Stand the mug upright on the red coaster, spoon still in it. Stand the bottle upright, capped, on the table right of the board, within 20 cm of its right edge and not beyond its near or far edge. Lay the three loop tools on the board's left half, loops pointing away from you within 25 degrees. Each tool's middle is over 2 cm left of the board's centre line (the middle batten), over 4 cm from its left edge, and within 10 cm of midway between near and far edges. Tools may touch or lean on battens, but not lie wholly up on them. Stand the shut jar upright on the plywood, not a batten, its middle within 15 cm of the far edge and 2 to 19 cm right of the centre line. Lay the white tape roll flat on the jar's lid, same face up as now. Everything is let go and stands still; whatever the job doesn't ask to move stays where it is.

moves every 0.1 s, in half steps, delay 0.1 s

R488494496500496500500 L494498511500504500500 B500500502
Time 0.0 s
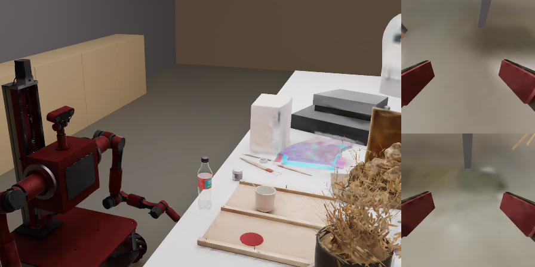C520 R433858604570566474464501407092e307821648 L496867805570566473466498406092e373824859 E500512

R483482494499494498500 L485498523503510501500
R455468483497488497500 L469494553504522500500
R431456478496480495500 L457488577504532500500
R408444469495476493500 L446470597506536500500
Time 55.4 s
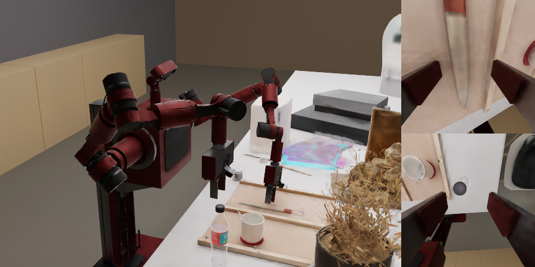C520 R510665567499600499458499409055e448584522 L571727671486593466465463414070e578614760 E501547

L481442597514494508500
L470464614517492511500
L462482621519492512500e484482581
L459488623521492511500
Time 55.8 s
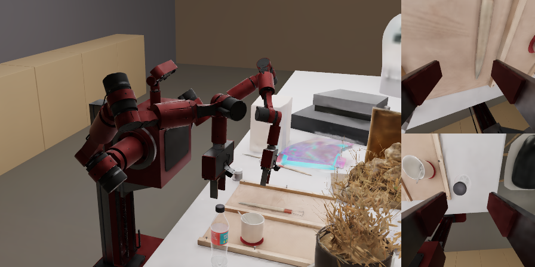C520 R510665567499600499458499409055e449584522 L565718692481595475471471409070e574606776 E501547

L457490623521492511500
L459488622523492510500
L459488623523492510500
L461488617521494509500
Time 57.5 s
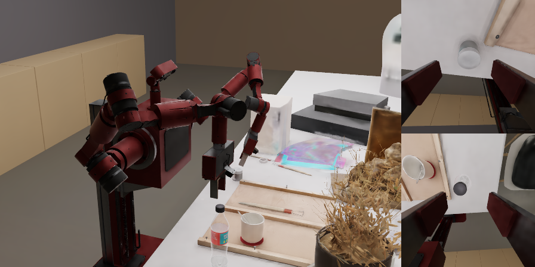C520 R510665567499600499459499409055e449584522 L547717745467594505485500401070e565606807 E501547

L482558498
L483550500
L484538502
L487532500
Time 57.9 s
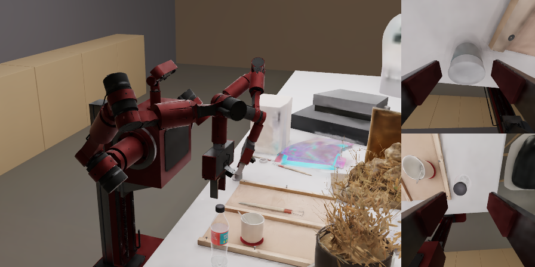C520 R510665567499600499459499409055e449584522 L543728745467594505485500401070e570611803 E501547

L492520501
L494512502
L498504501
hold
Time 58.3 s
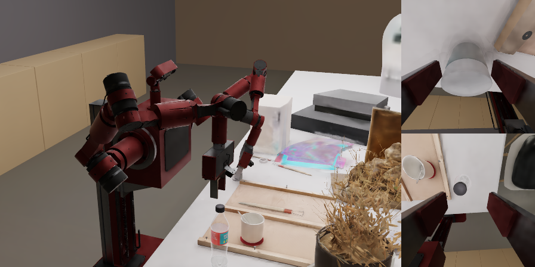C520 R510665567499600499459499409055e449584522 L542732745466594505485500401070e572614802 E501547

Le501508504
Le501508504
hold
hold
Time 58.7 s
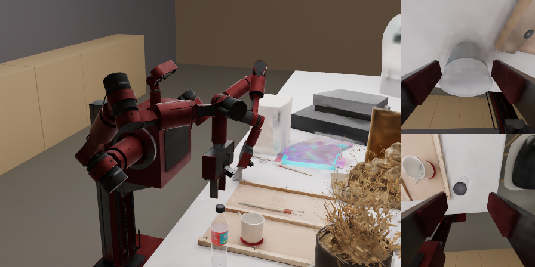C520 R510665567499600499459499409055e449584522 L542732745466594505485500401070e572614802 E501547

hold
L508500499
L516500498
L515500499
L509500501
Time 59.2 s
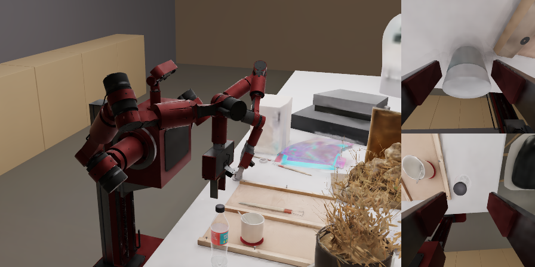C520 R510665567499600499459499409055e449584522 L543733745466594505485500401070e572614802 E501547

L504498500
hold
hold
hold
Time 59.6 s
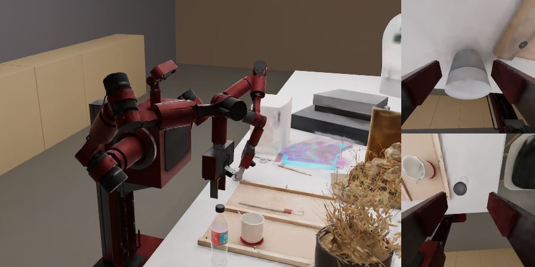C520 R510665567499600499459499409055e449584522 L544733745466594505485500401070e572614802 E501547

L491500499
L485500499
L485500499501502497500
L489500500
L496500500
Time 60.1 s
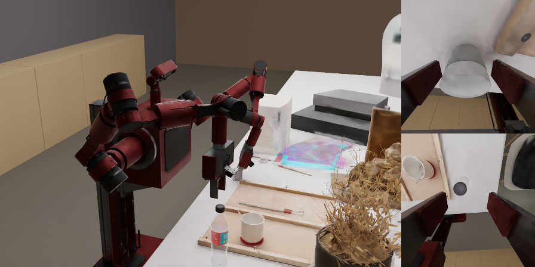C520 R510665567499600499459499409055e449584522 L542733745467594505485500401070e572614801 E501547

hold
hold
hold
L500498500500500500460
L500498500500500500460
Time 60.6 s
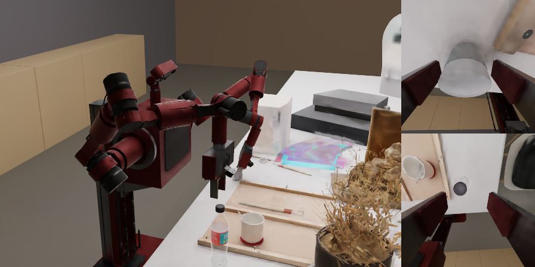C520 R510665567499600499459499409055e449584522 L542733745467594506484501401059e572614801 E501547

L500500500500500500460
L500500500500500500460
L500498500500500500460
hold
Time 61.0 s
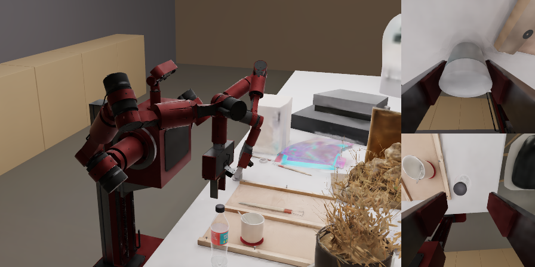C520 R510665567499600499459499409055e449584522 L542733745467594506484501401049e572614801 E501547

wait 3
L500486500
L500472500
L505446490500498500490
L507426480500494500490
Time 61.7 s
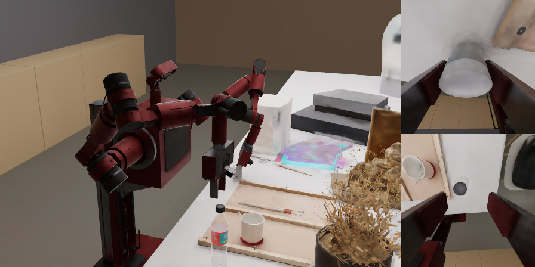C520 R510665567499600499459499409055e449584522 L541728744467594506485501401049e571611801 E501547

L523438447499486498490
L533458417499480496490
L539480394500476496490
L545494381500472496490
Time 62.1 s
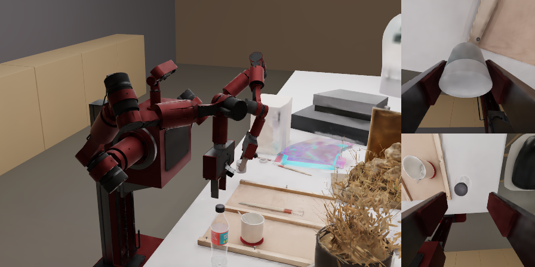C520 R511665568499600499459499409055e449584522 L546717732468595501497500400049e568603794 E501547

L546502376501470497490
L546502376499470498490
L546500376499472498490
L546500376499472498490
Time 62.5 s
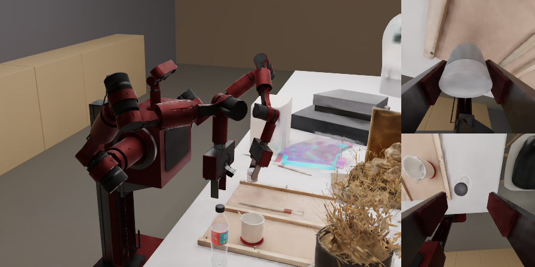C520 R511665567499600499459499409055e449584522 L557717705471595494519500402049e571601772 E501547

L543502375500470500490
L543502375500470500490
L544500377500470500490
L544500377498472501490e506546419
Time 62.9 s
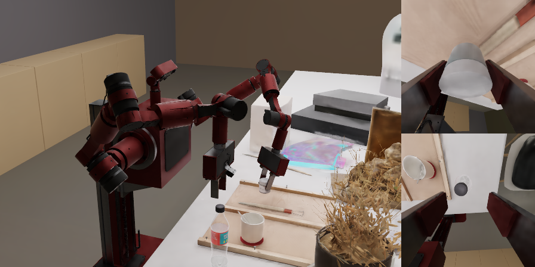C520 R511665567499600499459499409055e449584522 L567717679474596487542499409049e572605752 E501547

L544502377499472503490e508558423
L544504377499470503490
L541504380499472503490
L539502387497474503490
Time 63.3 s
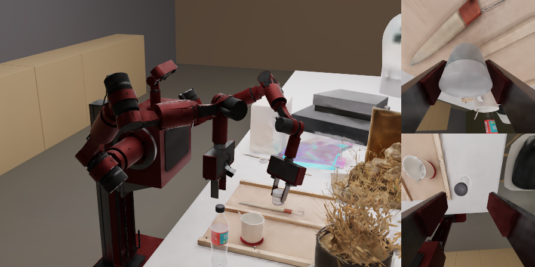C520 R511665567499600499459499409055e449584522 L578717652476595480561499421049e572615735 E501547

L535504398497476503490e490574427
L531506405499478503490e486580428
L525522423500482504490
L518534434499486503490
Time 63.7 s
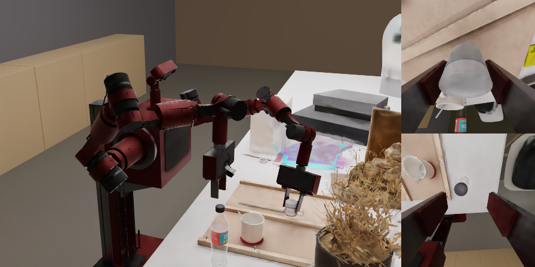C520 R511665567499600499459499409055e449584522 L586717631479594474574499433049e569629719 E501547

L510546458499492503490
L502550478501496502490
L499544492
L499536498e505534502
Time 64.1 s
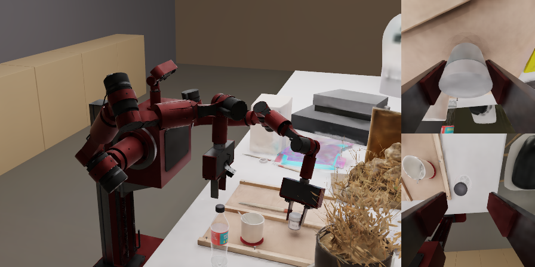C520 R511665567499600499459499409055e449584522 L587727623478594473578500437049e565641709 E501547

L500524500e507526506
L498516501
L498508501
hold
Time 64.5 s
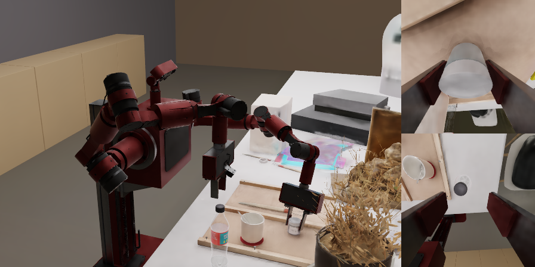C520 R511665567499600499459499409055e449584522 L587731623478594473578500437049e565646708 E501547

hold
hold
L500500500500500500526
L500500500500500500526
L500498500500500500517
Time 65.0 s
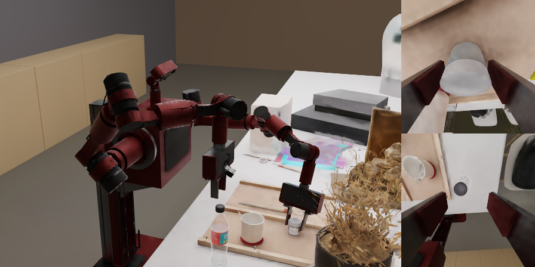C520 R511665567499600499459499409055e449584522 L587731623478594473578500437066e565646708 E501547

hold
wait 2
L500486500
L500472500
L501438502
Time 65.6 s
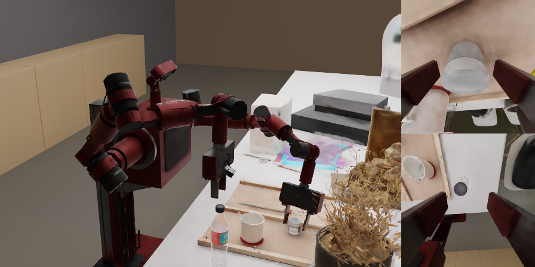C520 R511665567499600499459499409055e449584522 L588730623478594473578500437075e565644709 E501547

L500412504
L500418530501500497500
L499434556503500497500
L503460593504498494500
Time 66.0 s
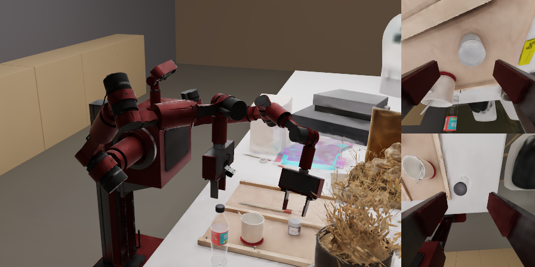C520 R510665567499600499459499409055e449584522 L586715627478594474577500437075e567633715 E501547

L500484620506498493500
L503496632508498493500
L501500632508498493500
L500502635508498493500e519460613
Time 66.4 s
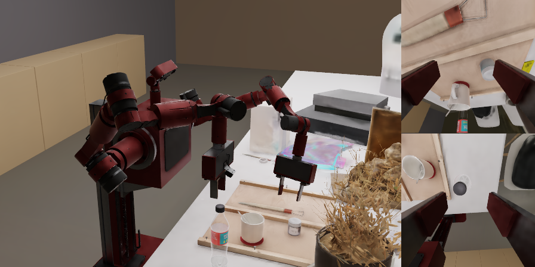C520 R510665567499600499458499409055e449584522 L585712652483596479578500437075e574618737 E501547

L501504634508498493500e512466611
L501504632508498493500
L499504633508498493500
L499504633508498493500
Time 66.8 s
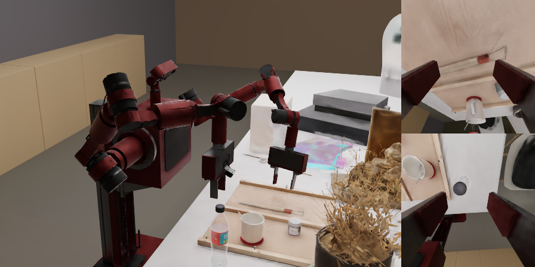C520 R510665567499600499459499409055e449584522 L585714680488598486579500438075e576610759 E501547

L499504633509498495500
L496504632509498495500
L496504632508498493500
L499504633508498493500
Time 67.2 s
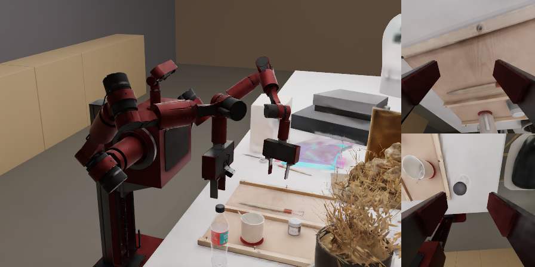C520 R510665567499600499459499409055e449584522 L584716709493599492579501439075e573605781 E501547

L499506633508498493500
L496506632508498493500
L496504632508498493500
L496504632508498493500
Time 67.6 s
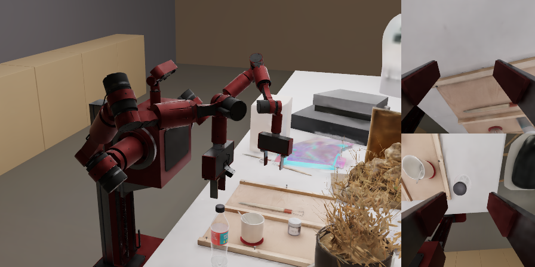C520 R510665567499600499459499409055e449584522 L584717737498600499580500440075e566606804 E501547

L496506632506498493500
L496506632506498493500
L496506630508498493500
L495506624506498493500
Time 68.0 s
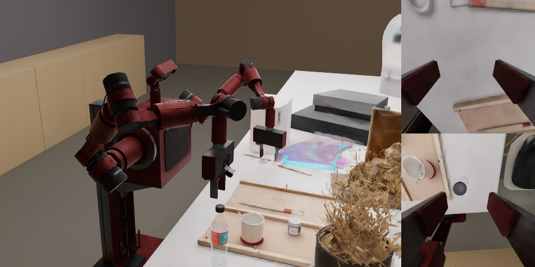C520 R510665567499600499459499409055e449584522 L583719766503600505581500441075e555619830 E501547

L495506617506496493500
L496506591504496494500
L496504570502498495500
L499502549
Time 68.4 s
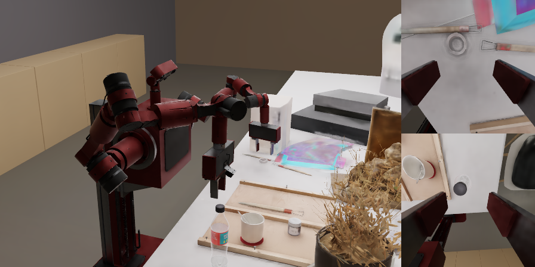C520 R510665567499600499459499409055e449584522 L581720789507599510582500442075e540644850 E501547

L499502532
L499500515
hold
hold
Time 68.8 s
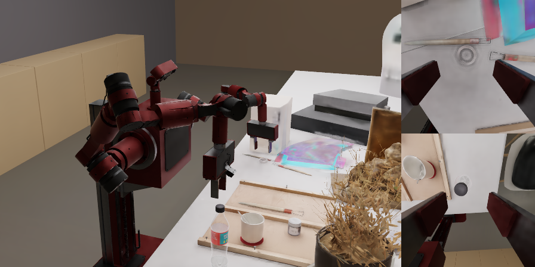C520 R511665568499600499459499409055e449584522 L580721795508599510582499443075e534657853 E501547

hold
L503510501502500499491
L503520503502500499491
L503538508
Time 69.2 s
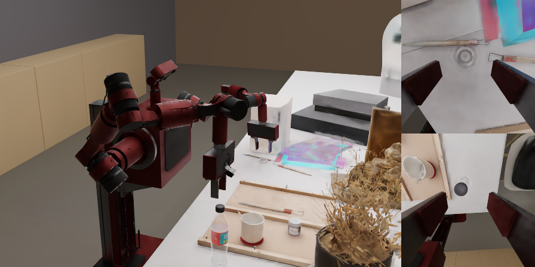C520 R511665568499600499459499409055e449584522 L581721795509599511582499443068e534657853 E501547

L504552511
L503552509
L503546507
L502538506
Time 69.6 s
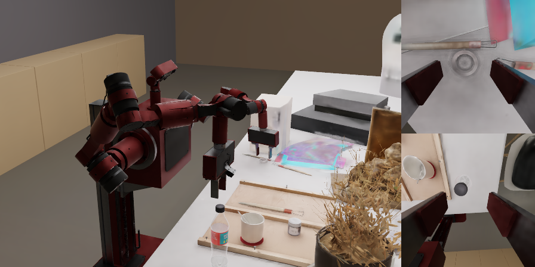C520 R511665567499600499459499409055e449584522 L582731797509599511582499443067e533660854 E501547

L501530504
L501518504
L499512503
L498506501
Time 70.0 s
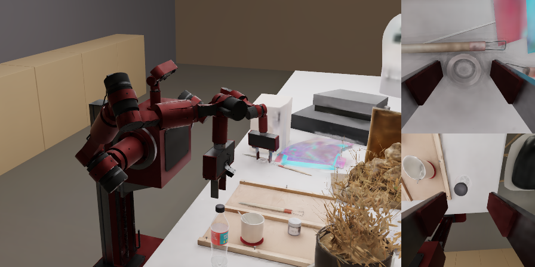C520 R511665567499600499459499409055e449584522 L583736798509599511582499443067e533661854 E501547

hold
hold
hold
L500498500502500499460
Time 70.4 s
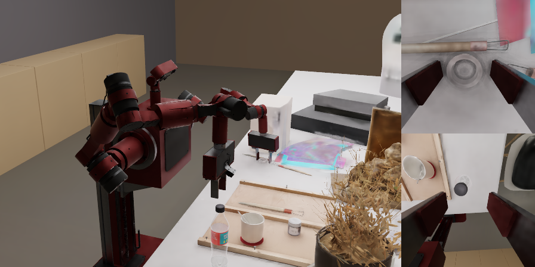C520 R511665567499600499459499409055e449584522 L583737798509599511582499443067e532662854 E501547

L500498500502500499460
L500500500500500500460
L500500500500500500460
L500500500500500500460
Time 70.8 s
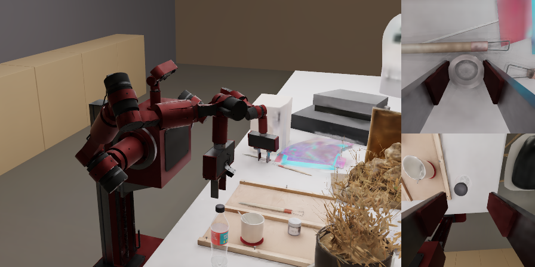C520 R511665567499600499459499409055e449584522 L583737798509599512582499443043e532661854 E501547

L502500499500500500460
hold
hold
hold
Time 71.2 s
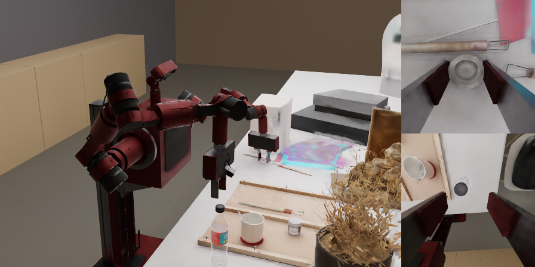C520 R511665567499600499459499409055e449584522 L583737798509599512582499443043e533661854 E501547

hold
L500486500
L500472500
L500440500
L502414499
L503392486500502500490
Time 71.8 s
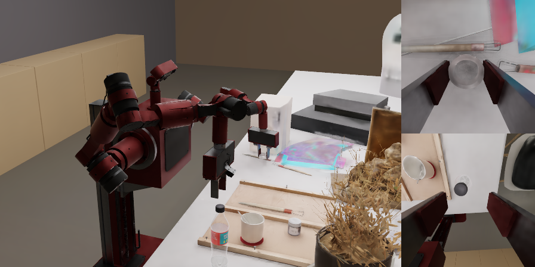C520 R511665567499600499459499409055e449584522 L582729798508599512582500443043e533658854 E501547

L503380473500506500490
L503402452500510500490
L503430433500512500490
L501464410500516500490
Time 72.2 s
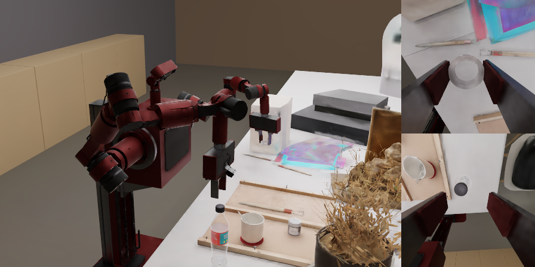C520 R511665568499600499459499409055e449584522 L582708790508599511579500439043e539641849 E501547

L500488391500518500490
L498498379501522502490e561344383
L500500374501524502490e561362364
L501500376503522501490
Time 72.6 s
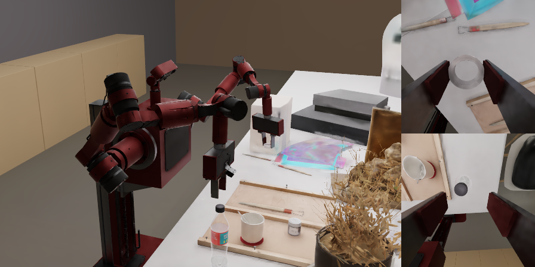C520 R511665568499600499459499409055e449584522 L583704766510599508570499428043e550612831 E501547

L500502372503522501490
L499502370500524500490
L500502372500524500490
L499500372501522502490
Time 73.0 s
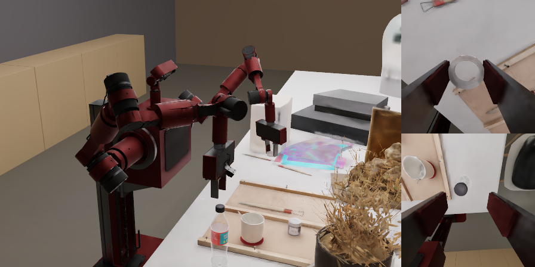C520 R511665567499600499459499409055e449584522 L583704739511599507557500418043e560596802 E501547

L499502370501522502490
L499502370500522500490
L497502371500524500490
L497502371500524500490
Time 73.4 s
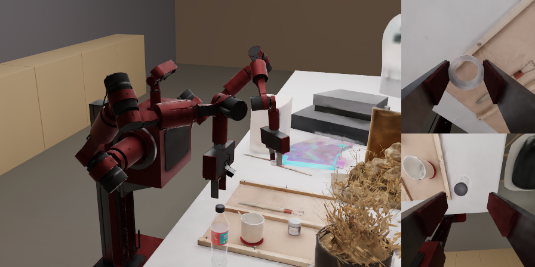C520 R511665567499600499459499409055e449584522 L583704712511599505542500409043e565593775 E501547

L499502370500522500490
L497502371502522499490
L497502371502522499490
L497502371500522500490
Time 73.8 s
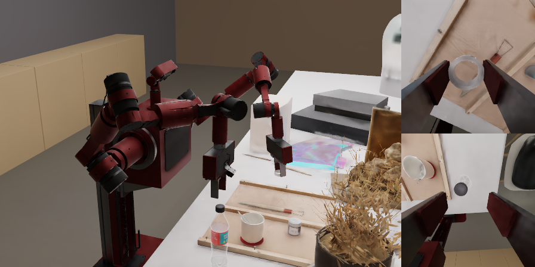C520 R511665567499600499459499409055e449584522 L584704684513599503526500404043e566596751 E501547

L497502371500522500490
L496504369500522500490
L494504370500522500490
L495504372502522499490
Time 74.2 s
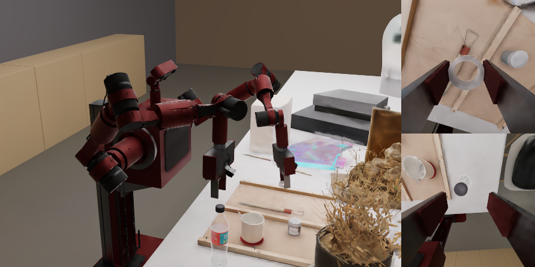C520 R511665567499600499459499409055e449584522 L584704656513599501510499400043e563605728 E501547

L495504372502522499490
L494516387500518500490
L494526402500516500490
L495542440500510500490
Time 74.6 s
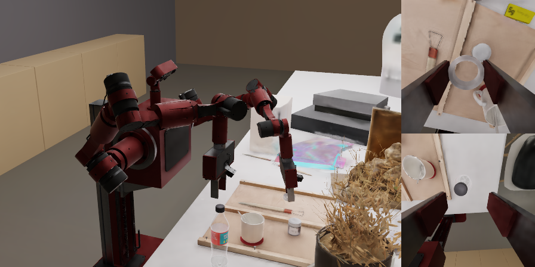C520 R511665567499600499459499409055e449584522 L584705631514599499495500400043e557618708 E501547

L495554470500504500490
L498540488
L499526496
L500512500
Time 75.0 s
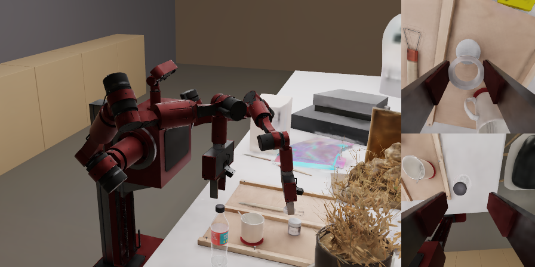C520 R510665567499600499459499409055e449584522 L583714625514599499491500400043e554627700 E501547

hold
hold
hold
L509506496
L519514495
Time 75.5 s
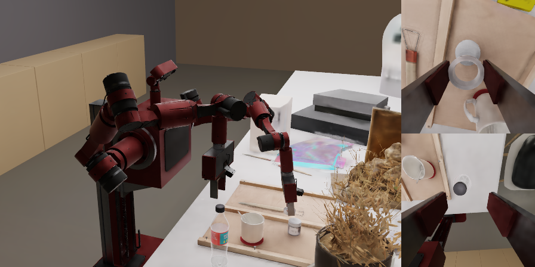C520 R510665567499600499459499409055e449584522 L583715624514599498491500400043e554628699 E501547

L522524496
L522530496
L514528497
L504526499
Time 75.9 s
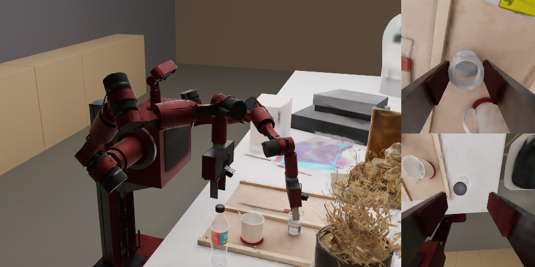C520 R510665567499600499459499409055e449584522 L588720624514599498491500400043e553633697 E501547

L500518500
L500510500
hold
hold
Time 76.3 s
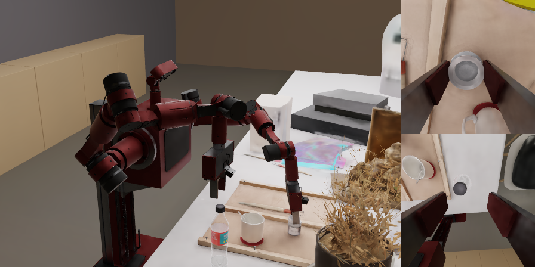C520 R510665567499600499459499409055e449584522 L588723624514599499491500400043e553636697 E501547

hold
hold
L500500500500500500528
L500500500500500500528
L500500500500500500519
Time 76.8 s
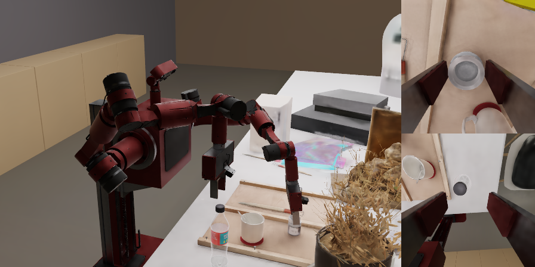C520 R510665567499600499459499409055e449584522 L588723624514599499491500400061e553636697 E501547

hold
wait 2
L500486500
L500472500
L500452506
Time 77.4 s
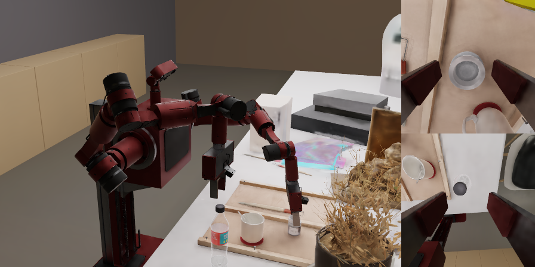C520 R510665567499600499459499409055e449584522 L588722624514599499491500400070e554635697 E501547

L500434513
L499444543500504500500
L500460573502508499500
L505480603503508501500
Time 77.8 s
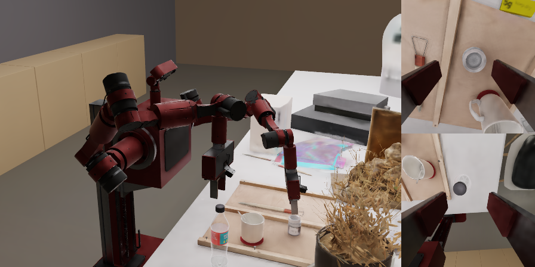C520 R510665567499600499458499409055e449584522 L587712630513599499488501401070e557625704 E501547

L501496621503508501500
L502502630503508501500
L504504629503510501500
L501506628503510501500
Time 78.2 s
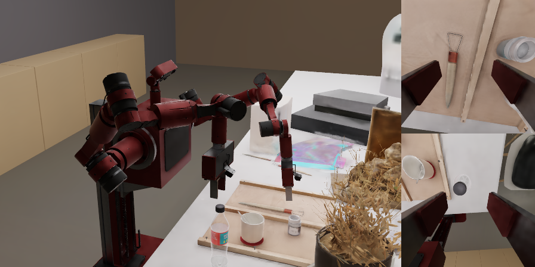C520 R510665567499600499458499409055e449584522 L586712655512599501482503402070e567612727 E501547

L501506628503508501500
L501506628503508501500e531490621
L501506628501510502500e526498625
L499506627501510504500
